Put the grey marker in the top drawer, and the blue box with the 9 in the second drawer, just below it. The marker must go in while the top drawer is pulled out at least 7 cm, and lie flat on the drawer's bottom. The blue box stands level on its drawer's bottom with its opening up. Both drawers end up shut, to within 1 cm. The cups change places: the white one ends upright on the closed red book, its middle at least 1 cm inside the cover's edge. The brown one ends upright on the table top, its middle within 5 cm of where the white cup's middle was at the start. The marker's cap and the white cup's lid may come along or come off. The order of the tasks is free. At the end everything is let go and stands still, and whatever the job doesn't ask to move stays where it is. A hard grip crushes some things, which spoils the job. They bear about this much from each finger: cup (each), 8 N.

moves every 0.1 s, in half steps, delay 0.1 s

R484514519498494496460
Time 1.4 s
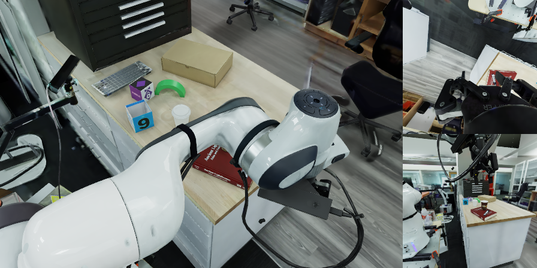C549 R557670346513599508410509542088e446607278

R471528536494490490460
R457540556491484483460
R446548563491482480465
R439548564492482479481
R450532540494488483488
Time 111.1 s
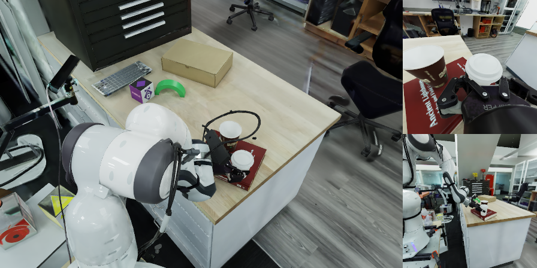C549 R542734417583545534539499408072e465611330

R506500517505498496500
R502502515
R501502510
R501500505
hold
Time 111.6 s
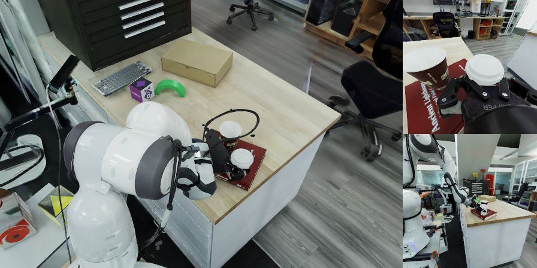C549 R542734420583542536540500408072e465612332

R502496497
R500496496
R500496496
R500496496
R499498497
R498498496
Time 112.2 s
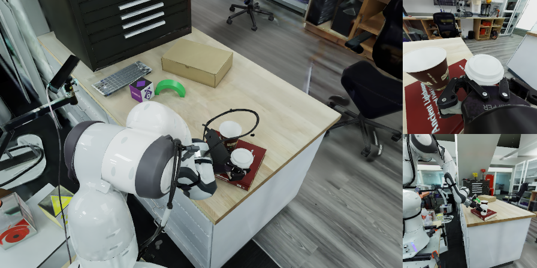C549 R543734420583542536540500408072e465612333

R498498496
R498498496
R498498496500500500516
R498498496500500500516
R496500495500500500515
R494502494
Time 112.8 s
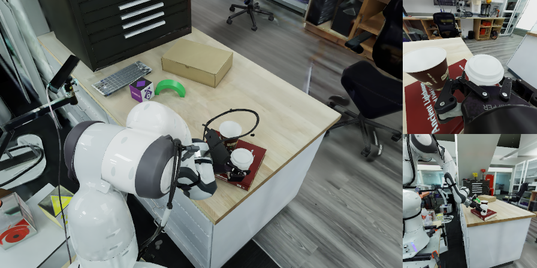C549 R543734420583542536540500408087e465612333

R483514490
R472526484
R448522474
R429512467
R437504472
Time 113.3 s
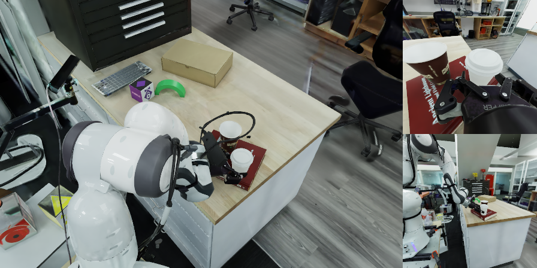C549 R537738418583542537541499409087e464612333

R429490486
R424480499
R425476504
R428476523
R435478538
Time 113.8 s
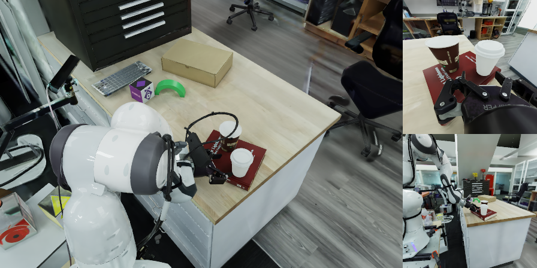C549 R524737420582542538541502409087e460611332

R442480554496504500500
R459484550
R467488555
R474496555496504500500
R477502554494504499500
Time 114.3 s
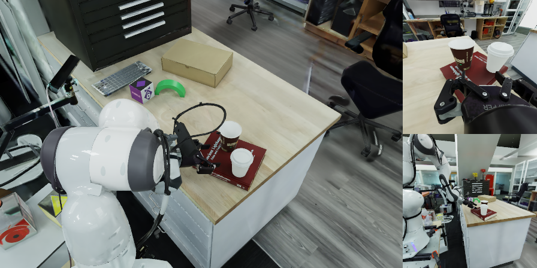C549 R515732429582542539542503409087e458611332

R480510553494504499500
R481514547492506498500
R488518535492506498500
R490518529494506499500
R492518525493504500500
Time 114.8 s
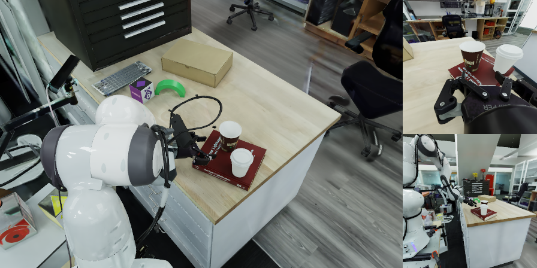C549 R511731436582541539542503409087e457613335

R493516524493504500500
R492514525493504500500
R489514526493506500500
R489514526493506500500
R491516523494504499500
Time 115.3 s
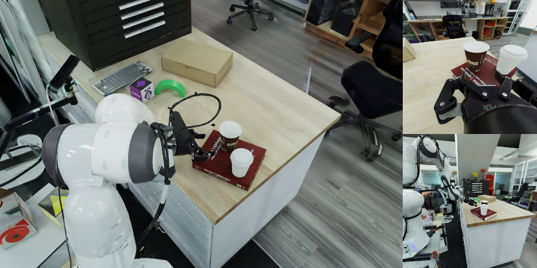C549 R510730439582542539541503409087e456613337

R493518516494504499500
R497518510494504499500
R498518508494504499500
R498516508494504499500
R498516508494504499500
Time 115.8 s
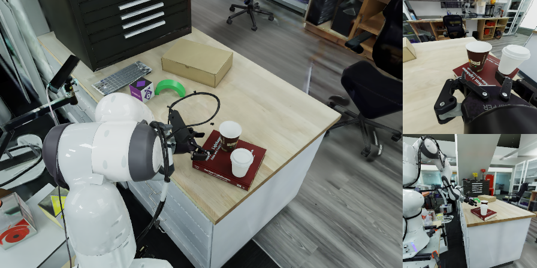C549 R510731440582541539542502409087e456614338

R498514508493504500500
R499512506
R502506504
R504502500
R505498496
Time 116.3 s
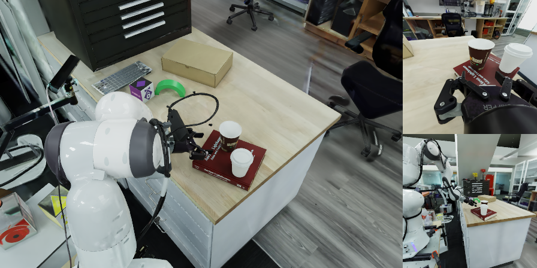C549 R509733442583542536540499408087e455616340

R503496495
R502496497
R499496497
R498496496
R497496498
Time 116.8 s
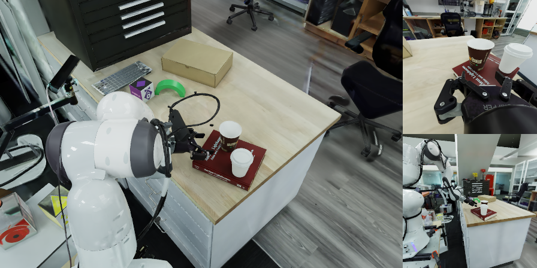C549 R510733441583542536540499408087e456616341

R498496496
R499496497
R499496497
R499496497
R513500501
R527504505
R542512511
R552516522
R559522533
R565530543
R566540549
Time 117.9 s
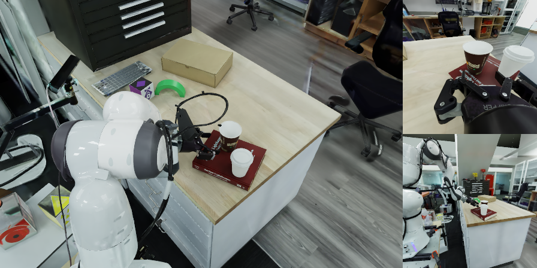C549 R518733442583544534538500407087e458617342

R563544551
R551542547500496496500
R543532542502494497500
R536522538502494497500
R533514531501494498500
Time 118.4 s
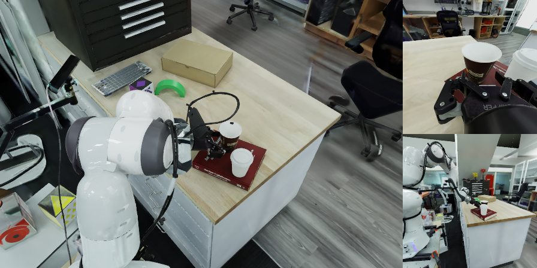C549 R527736447584543534538500407087e461620346

R529512526
R527500521501494498500
R526492515499494497500
R520494514500494496500
R512498512499494497500
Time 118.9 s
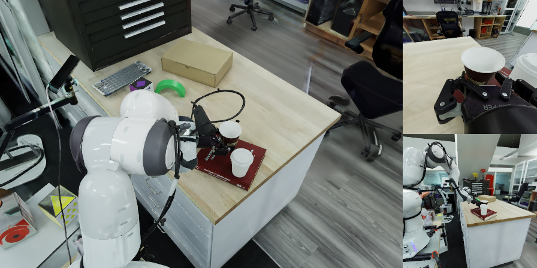C549 R531734448584543534537500407087e462621347

R506502510499494497500
R504504509499494497500
R504504509499494497500
R504504509499494497500
R504504509
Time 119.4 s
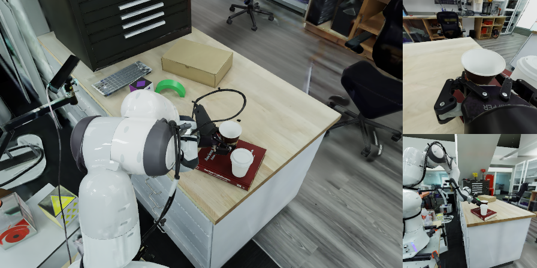C549 R531734449583543535538500408087e463621347

R503504507
R501504505
R499506506
R497506505
R497506505
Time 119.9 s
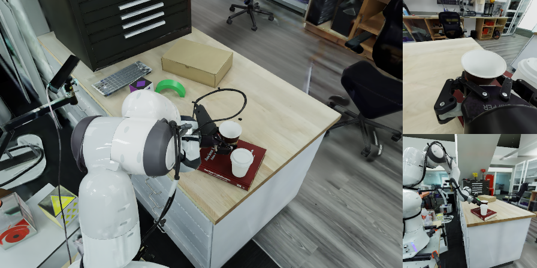C549 R532734449583543536540499408087e463621347

R500506504
R501504503
hold
hold
hold
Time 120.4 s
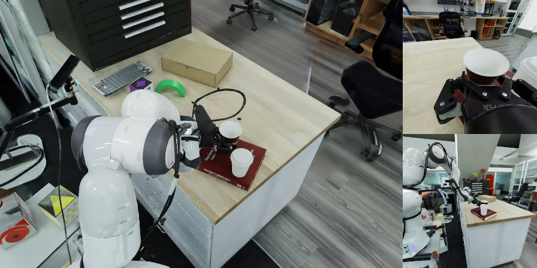C549 R532735450583543536540499408087e462621348

hold
hold
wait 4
R501498498500500500493
R501498498500500500493
R501496498500500500493
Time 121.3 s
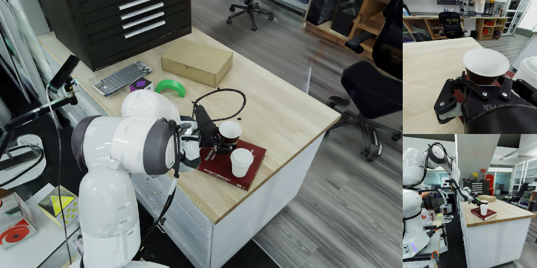C549 R532735450583543536540500408080e462621348

R501494498
R501480498
R499466497
R499440497
R499418495
R496412491
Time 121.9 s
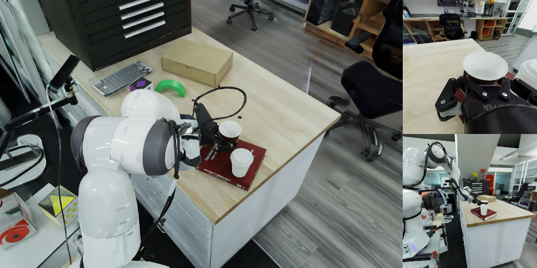C549 R532730451583541537540501408080e462620346

R495416485
R493444480
R494470475495502504500
R494492471492502505500
R492502470492502505500
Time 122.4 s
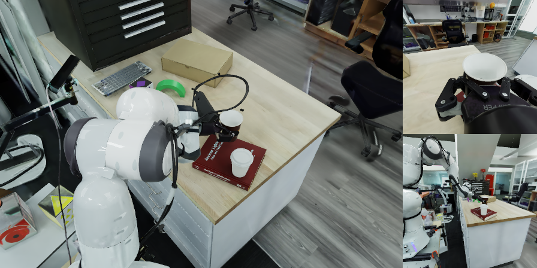C549 R533719453584539538541502409080e462617341

R493502473492502505500
R493500473492502505500
R494496478495502504500
R493494484
R496494491
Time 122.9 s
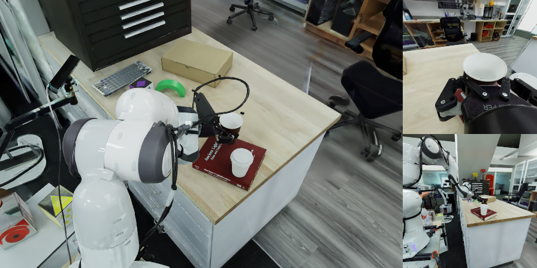C549 R532720450584542536540500408080e462616340

R498498496
hold
R501504503
R500504504
R501504505
R501504505
R501504505
R501504505
R501504505
R501504505
R502504504
R502504504
R502502504
R482504522500494500500
R462504540500488500500
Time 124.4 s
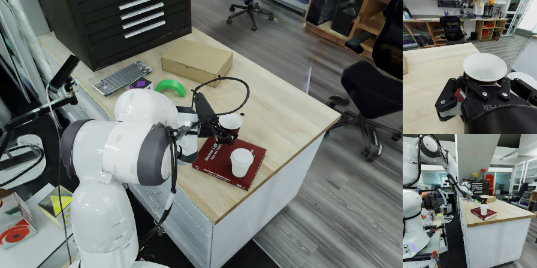C549 R531719449583543536540500408080e462615339

R442506559500482500500
R434506572499480497500
R431506577500478496500
R429508581500476496500
R426510582501474494500
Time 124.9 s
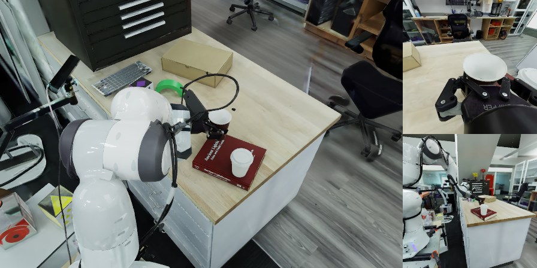C549 R519721459578544544549501413080e461617341

R429510581501474494500
R448506564501480494500
R446508563503480495500
R441510567503478495500
R431512573503476495500
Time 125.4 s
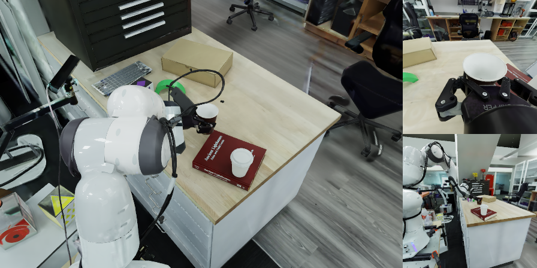C549 R507724469572544553559500419080e459620346

R444508562503480495500
R442514563503480495500
R438516565504478498500
R429520572504476498500
R445514561505482496500
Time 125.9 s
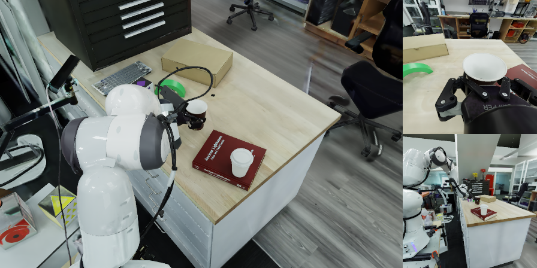C549 R496728478566545561568500427080e457623351

R443520561505482496500
R439524564505480496500
R441524560505482496500
R452530553507484497500
R462534545505486499500
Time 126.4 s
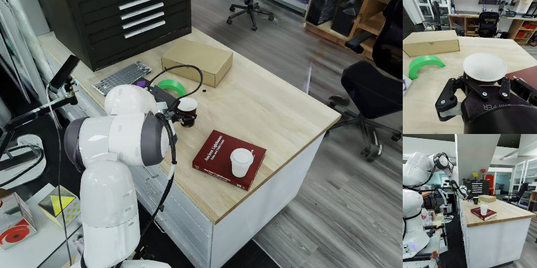C549 R486733486561544566574499433080e456628356

R475528534505490499500
R482526526505492499500
R487524522507494500500
R487522518507494500500
R487518518507494500500
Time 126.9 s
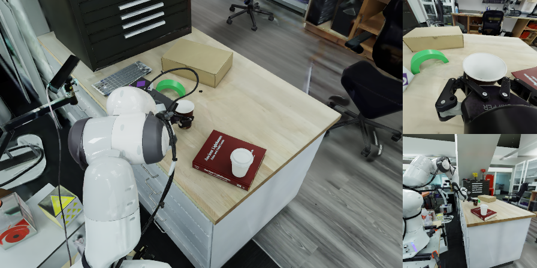C549 R484739488559545567576499435080e455632360

R486514515507496497500
R486512512507496497500
R484510511507496497500
R483510509508496498500
R485504510508496498500
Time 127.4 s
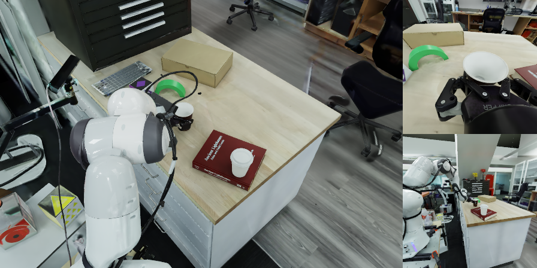C549 R483743488558546567576499435080e455634361

R489500510509496496500
R491494511508496495500
R493492512508498495500
R493492512508498495500
R493492512508498495500
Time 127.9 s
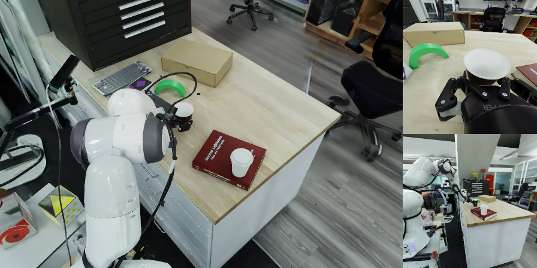C549 R483744488558545568576499435080e455635362

R492494509507498497500
R496496507
R501498505
R505498503
R504498500
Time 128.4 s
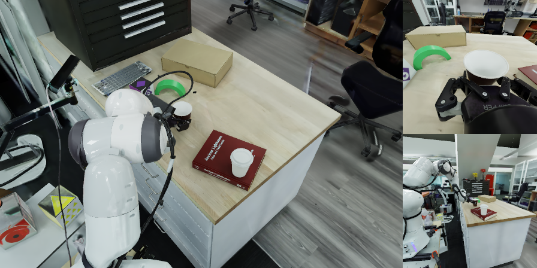C549 R481743489558542570577500436080e454635362

hold
hold
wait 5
R501502498500498500507
R499500497500498500507
R499504497499500502507
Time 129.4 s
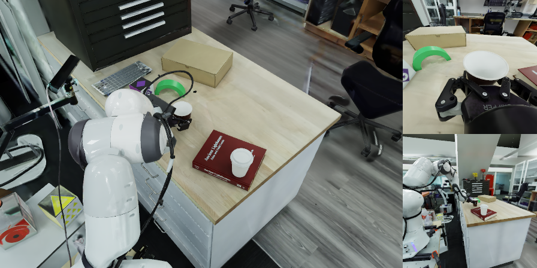C549 R482743490558542570577500436088e453635362

R497506493
R489518484
R483530474
R464526451
R452514432
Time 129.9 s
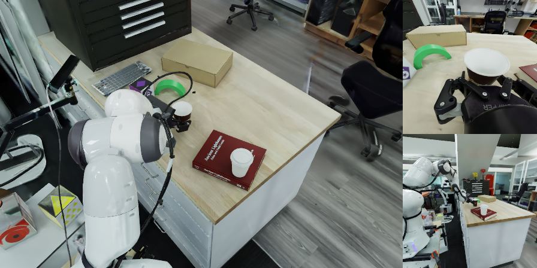C549 R479746488557543570577501437088e452635362

R460498439
R460478434
R465462433
R470456433
R474458434
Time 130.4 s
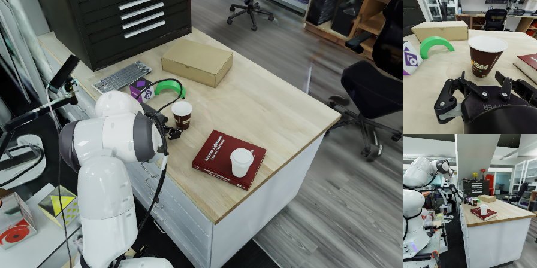C549 R471748481556543571578501437088e449633360

R478464438
R484468444
R488472449
R491474453
R492474455
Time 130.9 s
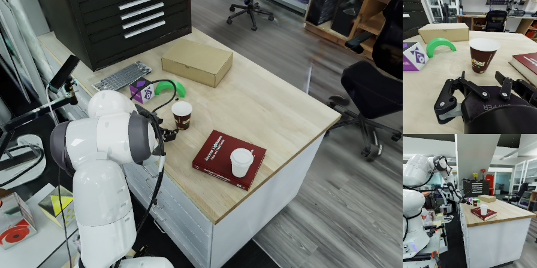C549 R467744476556543571579501438088e448628356

R492474455
R492474455499506497500
R494476459499506497500
R496478463498506499500
R502480466498506499500
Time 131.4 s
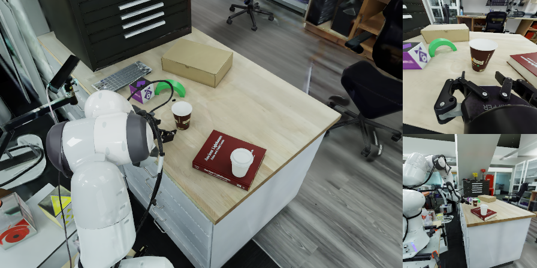C549 R465743474556542572579500438088e447627354

R502482469498506499500
R504484470498506499500
R503484472498506499500
R502484473
R501486482
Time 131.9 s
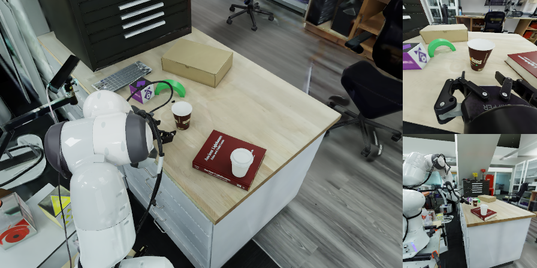C549 R465742471557542570577501437088e447625352

R503492490
R504498498
R505502503
R504506505
R501506505
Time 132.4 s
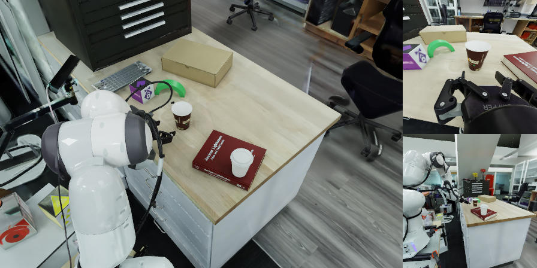C549 R466740469558542570577500436088e448624350

R499506506
R497504505
R497504505
R499504506
R499504506
R499504506
R499504506
R499504506
R499504506
R499504506
R500504504
R500504504
R501504503
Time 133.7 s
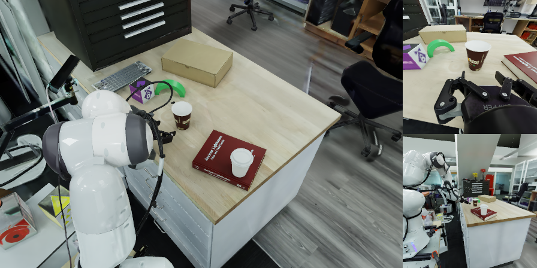C549 R466741470558542570577500436088e448624351

hold
hold
hold
